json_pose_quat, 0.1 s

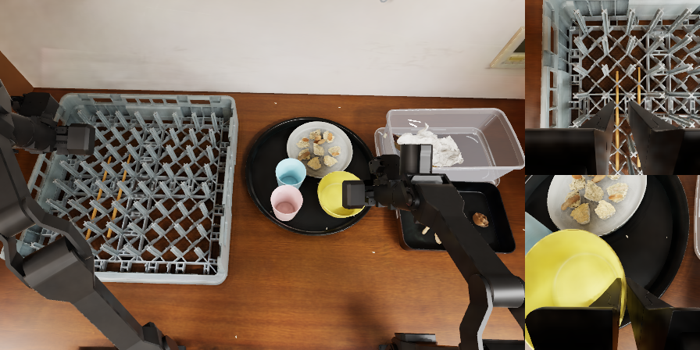R 367 -203 85, 45 27 -85, 14 -96 -24, 2. L 434 477 200, 38 0 -92, -3 -100 -1, 13. Camera 56 40 805, 44 0 -90, 0 -100 -1
{"right": {"position": [0.367, -0.203, 0.085], "rotation": [0.132, -0.961, -0.040, -0.239], "gripper": 0.002}, "left": {"position": [0.434, 0.477, 0.200], "rotation": [0.004, -0.981, 0.018, -0.195], "gripper": 0.013}}

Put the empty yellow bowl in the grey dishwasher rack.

{"right": {"position": [0.366, -0.203, 0.126], "rotation": [0.131, -0.962, -0.040, -0.238], "gripper": 0.000}, "left": {"rotation": [0.004, -0.981, 0.019, -0.194]}}
